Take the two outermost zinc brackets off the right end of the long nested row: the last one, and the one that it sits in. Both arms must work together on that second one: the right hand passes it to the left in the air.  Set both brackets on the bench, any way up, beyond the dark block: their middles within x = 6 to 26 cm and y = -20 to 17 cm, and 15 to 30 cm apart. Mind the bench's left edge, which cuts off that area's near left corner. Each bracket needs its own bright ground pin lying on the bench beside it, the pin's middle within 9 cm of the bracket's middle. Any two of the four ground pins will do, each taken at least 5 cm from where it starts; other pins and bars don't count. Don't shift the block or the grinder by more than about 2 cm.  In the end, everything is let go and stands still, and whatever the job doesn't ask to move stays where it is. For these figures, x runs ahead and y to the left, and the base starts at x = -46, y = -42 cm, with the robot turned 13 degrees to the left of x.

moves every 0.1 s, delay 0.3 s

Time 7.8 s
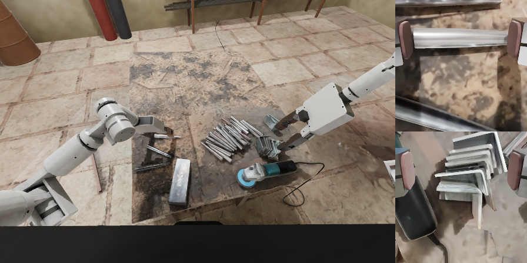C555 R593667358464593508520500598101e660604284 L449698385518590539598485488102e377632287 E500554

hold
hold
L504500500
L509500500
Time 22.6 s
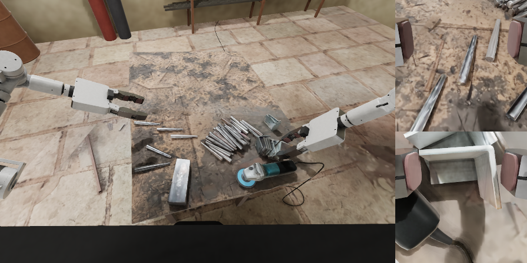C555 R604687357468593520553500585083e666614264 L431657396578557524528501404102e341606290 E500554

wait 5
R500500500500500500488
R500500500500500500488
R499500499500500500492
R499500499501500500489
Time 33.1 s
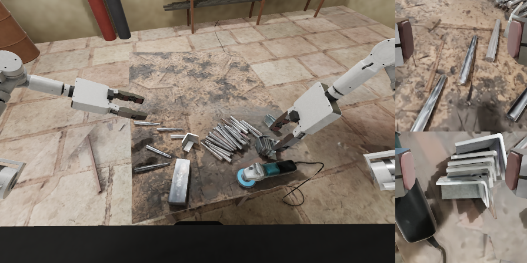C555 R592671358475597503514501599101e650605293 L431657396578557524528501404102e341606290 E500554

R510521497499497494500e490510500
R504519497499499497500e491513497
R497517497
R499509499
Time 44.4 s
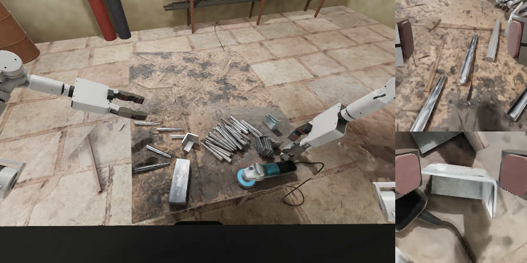C555 R612687359476596517559500581055e656619272 L431657396578557524528501404102e341606290 E500554

hold
R499503502498500498490
R498505504496500496490
R496505506495500495490
R495506507495500494490
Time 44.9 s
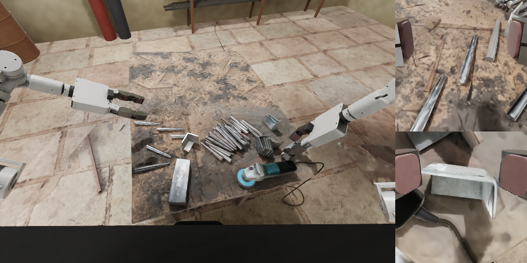C555 R614688358478596516560501580055e656619274 L431657396578557524528501404102e341606290 E500554

R495506506494500494490
R495505504494500494490
R496503504495500495490
R497502503496499496490
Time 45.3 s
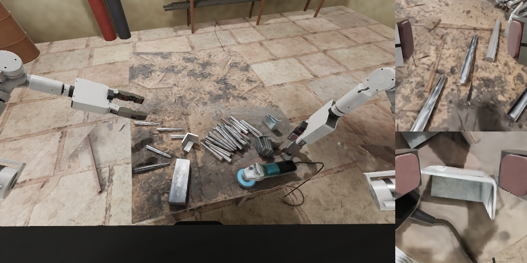C555 R612690361485598509560502580055e651616282 L431657396578557524528501404102e341606290 E500554

R498500502498500498514
R499499501500500499507
R499499500500500500531
R500499500500500500528
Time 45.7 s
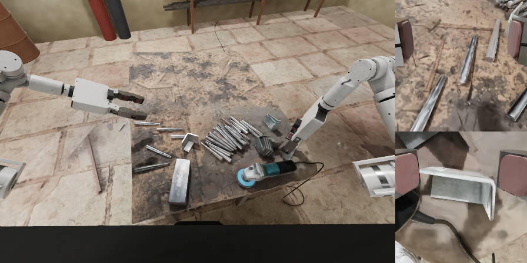C555 R611691363492600503560503580055e646613290 L431657396578557524528501404102e341606290 E500554

R500499500500500500530
R500499500500500500522
R500499500500500500507
hold
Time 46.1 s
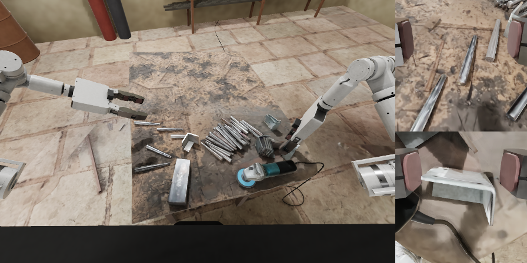C555 R611691362492600503561503580093e646612290 L431657396578557524528501404102e341606290 E500554

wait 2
R503500497501501500500
R506501495502502499500
R509503494502502499500
R509503493501503499500
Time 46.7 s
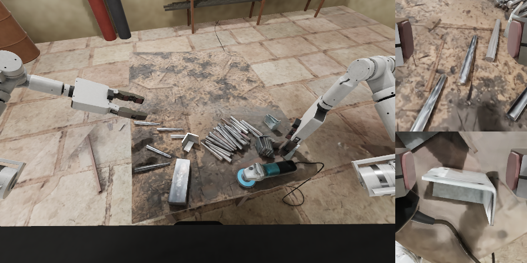C555 R611691362492600503561502580101e646613290 L431657396578557524528501404102e341606290 E500554

R506505495501502499490
R502506499500500500490
R501505499500500500481
R500502500500500500480
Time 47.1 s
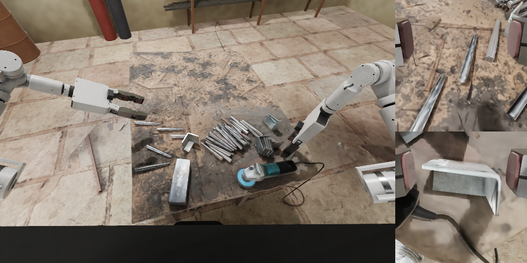C555 R614692360494600506563500578095e648615286 L431657396578557524528501404102e341606290 E500554

R500501500500500500481
R500501500500500500486
R500498500500500500478
R500498499500500500485
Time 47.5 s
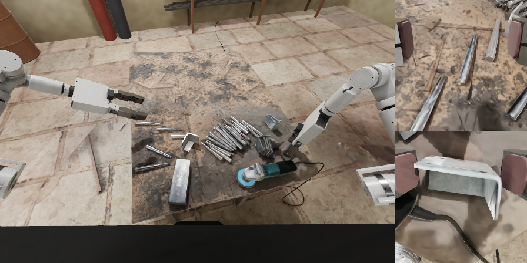C555 R614694360494600506563500577061e648616285 L431657396578557524528501404102e341606290 E500554

R500499500500500500471
R500499500500500500471
R500491500500500500471
R500484500
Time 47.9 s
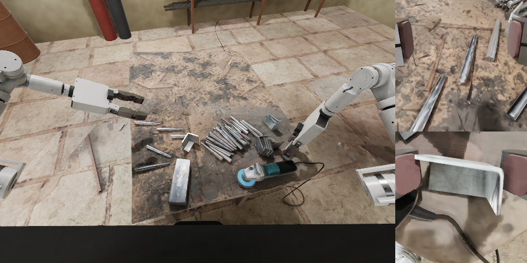C555 R614694360494600506563500578055e648615286 L431657396578557524528501404102e341606290 E500554

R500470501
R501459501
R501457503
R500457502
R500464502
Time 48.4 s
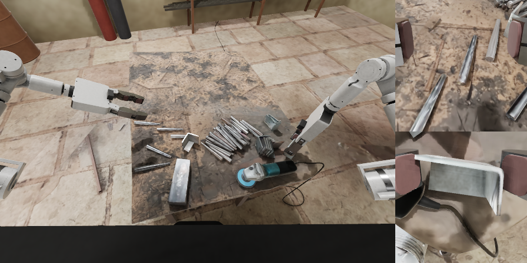C555 R615683359494600505563500578055e649611289 L431657396578557524528501404102e341606290 E500554

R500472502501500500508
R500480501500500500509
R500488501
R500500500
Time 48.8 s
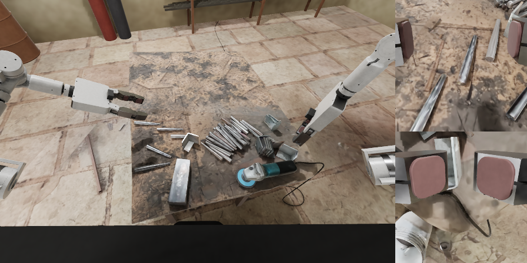C555 R615668359494600505563500577019e649605294 L431657396578557524528501404102e341606290 E500554

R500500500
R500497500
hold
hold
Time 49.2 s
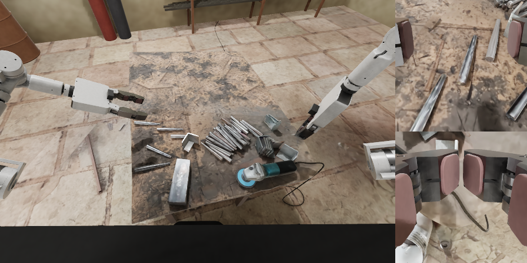C555 R615665359494600505564500577017e649603295 L431657396578557524528501404102e341606290 E500554

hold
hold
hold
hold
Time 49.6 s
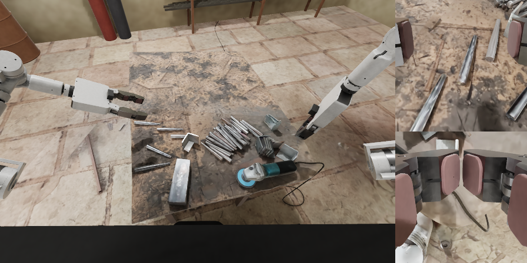C555 R615665359494600505564500577017e649603295 L431657396578557524528501404102e341606290 E500554

hold
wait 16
R498502501501500501511
R496505502502500502511
R493508503503500504525
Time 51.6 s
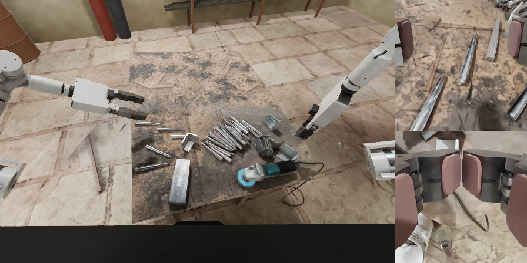C555 R615665359494600505564500577018e649603295 L431657396578557524528501404102e341606290 E500554

R490511504503500505521
R491512504504500505528
R491512503504500505521
R490512503504500505529
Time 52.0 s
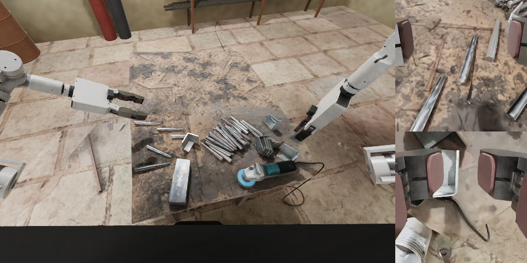C555 R611668361489599509563500577051e650607292 L431657396578557524528501404102e341606290 E500554

R490512504504500505521
R493509502502500503515
R496507500501500502508
R498503500
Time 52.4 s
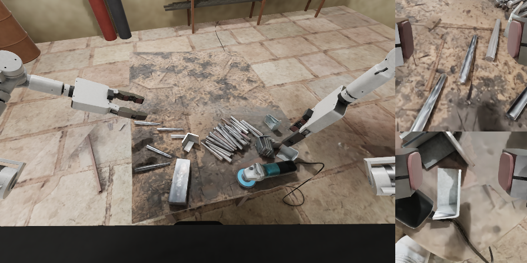C555 R607672363482597515563499577090e651612287 L431657396578557524528501404102e341606290 E500554

hold
hold
hold
R503502499499500498493
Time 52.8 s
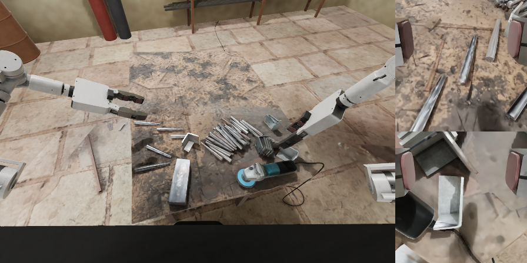C555 R606674363480596517563500577101e651614284 L431657396578557524528501404102e341606290 E500554

R505504497498500497493
R508508494495500494486
R511512492493501492482
R511512493493501492488
R512512492493500492483
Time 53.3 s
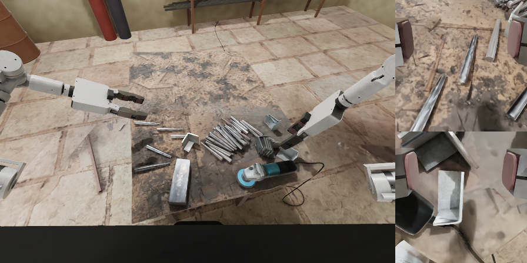C555 R609677361484598513563500577070e651613285 L431657396578557524528501404102e341606290 E500554

R512512492494500491484
R512512492494500491482
R508508494495500494494
R504504497497500497500
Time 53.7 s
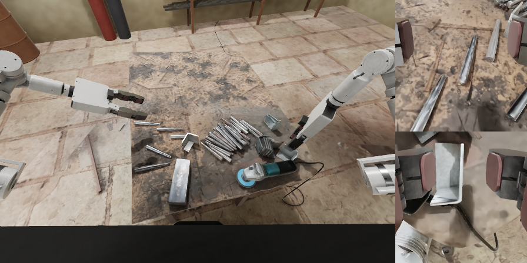C555 R614682358497600503564499577043e647611291 L431657396578557524528501404102e341606290 E500554

R502502499499500499507
hold
hold
hold
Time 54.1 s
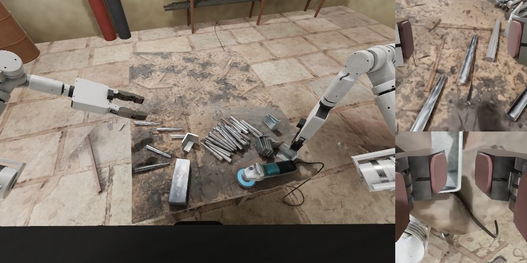C555 R616685356503600498564500577036e645609294 L431657396578557524528501404102e341606290 E500554

hold
hold
hold
hold
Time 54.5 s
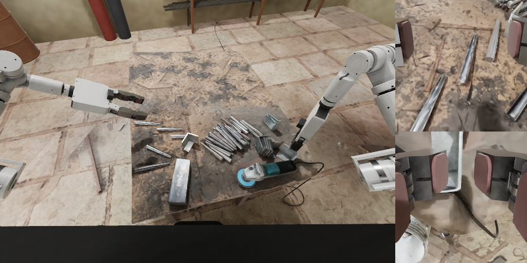C555 R616685356503600498564500577038e645609294 L431657396578557524528501404102e341606290 E500554

hold
hold
hold
hold
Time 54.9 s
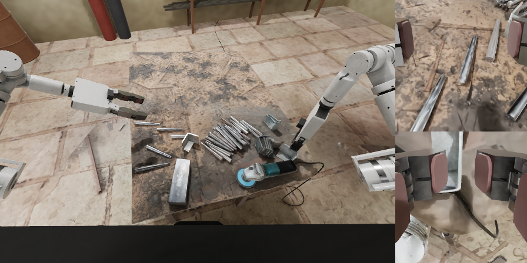C555 R616685356503600498564500577038e645609294 L431657396578557524528501404102e341606290 E500554

hold
hold
hold
hold
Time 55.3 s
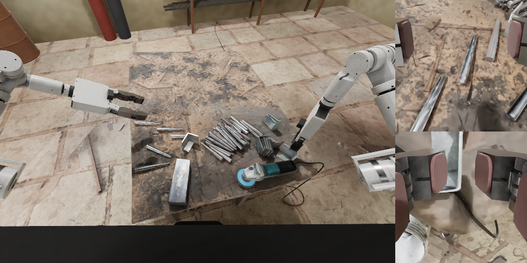C555 R616685356503600498564500577037e645609294 L431657396578557524528501404102e341606290 E500554

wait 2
R501505501
R501510501499501499500
R500520500
R499528499
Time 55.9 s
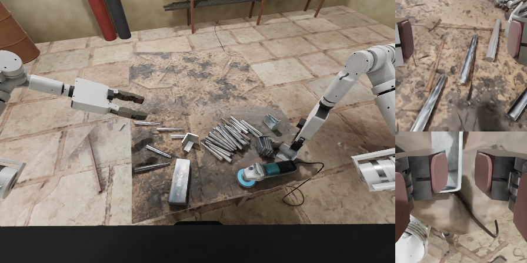C555 R616685357503600499564499577037e645610293 L431657396578557524528501404102e341606290 E500554

R501526497
R501523497
R501516497500499500488
R501510496500499500488
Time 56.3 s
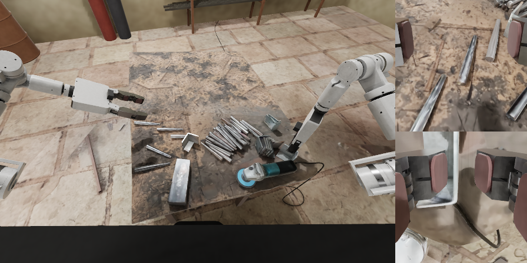C555 R617695357504600498565499576038e644612291 L431657396578557524528501404102e341606290 E500554

R502505498500494500500
R503503499500489500500
R505501501500486500500
R505500502500483500500
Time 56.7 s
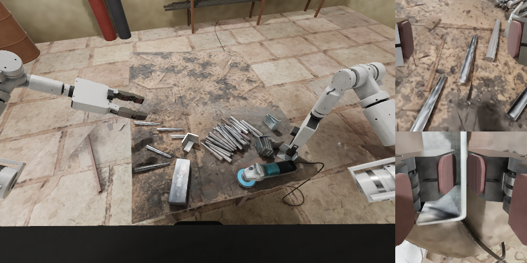C555 R617700356504600498561499579025e644615289 L431657396578557524528501404102e341606290 E500554

R504500502500482500500
R504500503500481500500
R503499504500481500500
R503499504500480500500
